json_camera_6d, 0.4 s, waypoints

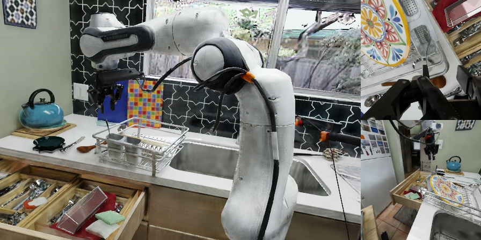R -290 -43 895, -11 88 47, -71 26 -65, 44. Camera 490, 10 -96 -27
{"arm": {"position": [-0.290, -0.043, 0.895], "rotation": [0.693, 0.401, -0.599, -0.713, 0.259, -0.651], "gripper": 0.044}}

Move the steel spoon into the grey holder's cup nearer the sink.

{"arm": {"position": [-0.305, -0.053, 0.925], "rotation": [0.692, 0.429, -0.581, -0.712, 0.272, -0.647], "gripper": 0.044}}
